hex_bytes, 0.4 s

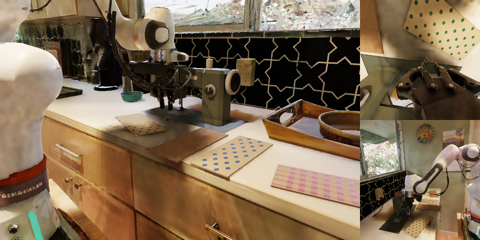R -52 240 961, 5 100 8, -84 0 55, 37. Camera 293, 0 29 96, 100 0 0

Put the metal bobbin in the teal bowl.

80D7FC8BA800800800967
